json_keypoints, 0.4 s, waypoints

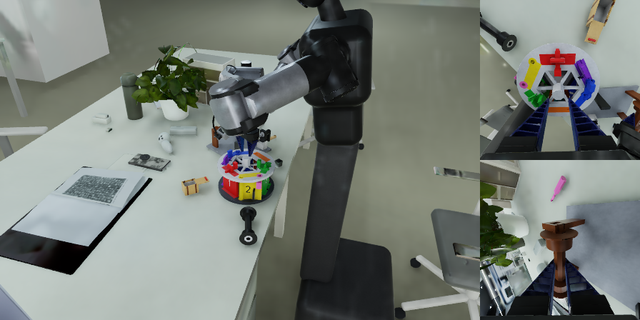R 414 -174 85, 61 -34 -71, -62 34 -70, 20. L 251 113 158, 0 0 -100, 83 -56 0, 40. Camera -52 1177 834, 25 -80 -54, -96 -29 0
{"right": {"points": [340.8, -132.6, 170.3, 426.9, -180.6, 99.0, 402.0, -166.8, 70.8]}, "left": {"points": [251.0, 113.2, 277.8, 276.1, 96.1, 157.8, 225.8, 129.8, 157.7]}}

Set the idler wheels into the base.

{"right": {"points": [348.5, -136.0, 169.4, 433.9, -184.9, 98.3, 410.9, -172.4, 71.9]}, "left": {"points": [250.9, 113.1, 277.7, 276.4, 95.5, 157.7, 225.4, 130.1, 157.7]}}
